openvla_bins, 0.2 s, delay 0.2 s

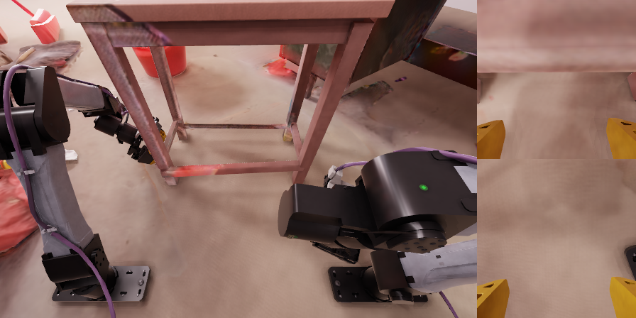R 143 142 419, -6 36 93, 91 41 -10, 69. L -254 -34 700, 76 41 51, -1 79 -62, 70. Camera 563, 0 -63 -77

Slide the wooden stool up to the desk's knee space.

128 128 128 129 129 128 192 128 128 128 128 127 128 192
